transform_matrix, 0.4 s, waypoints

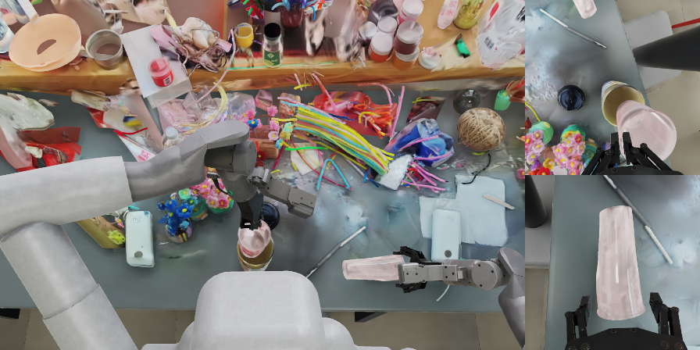R 248 -333 86, 19 55 -81, 96 5 26, 72. L 299 17 332, -17 -19 -97, -96 26 12, 5. Camera 21 5 1315, 36 0 -93, 1 -100 0
right matrix: -0.186 0.964 0.188 0.248 0.834 0.054 0.549 -0.333 0.519 0.259 -0.815 0.086; gripper: 0.072
left matrix: -0.234 -0.957 -0.172 0.299 -0.946 0.265 -0.186 0.017 0.224 0.119 -0.967 0.332; gripper: 0.005

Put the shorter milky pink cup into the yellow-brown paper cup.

right matrix: -0.185 0.964 0.188 0.248 0.834 0.053 0.549 -0.333 0.519 0.259 -0.814 0.086
left matrix: -0.227 -0.962 -0.149 0.301 -0.932 0.259 -0.253 0.017 0.282 0.082 -0.956 0.294; gripper: 0.002
